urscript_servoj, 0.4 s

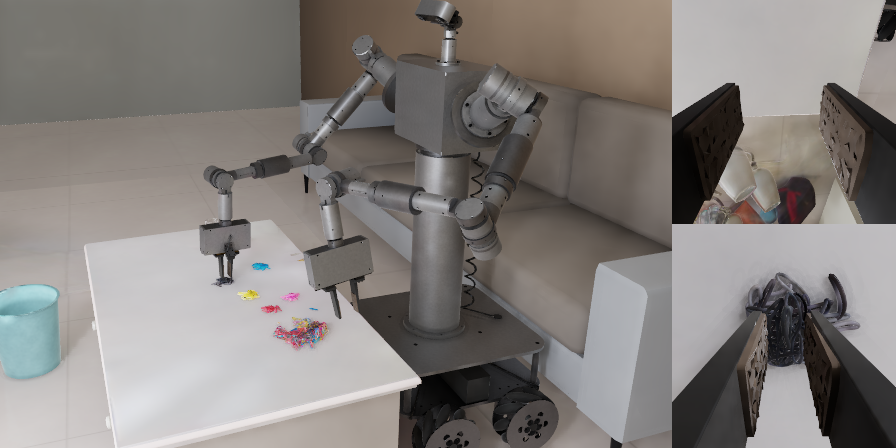R joints 138 -98 -87 -46 13 86 -84, 554 -251 32, 4 -3 -100, 98 17 3, 18. L joints 50 67 -42 -99 -61 95 21, 378 339 159, -13 11 -99, -99 -7 13, 40. Camera 895 1678 897, -32 -88 -34, -94 34 0
servoj([2.4130, -1.7152, -1.5130, -0.8099, 0.2221, 1.5035, -1.4588]) # right
rq_move(197) # right
servoj([0.8689, 1.1718, -0.7305, -1.7318, -1.0600, 1.6660, 0.3659]) # left
rq_move(125) # left

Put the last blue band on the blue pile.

servoj([2.4088, -1.7096, -1.5097, -0.8644, 0.2232, 1.5516, -1.4514]) # right
rq_move(196) # right
rq_move(126) # left
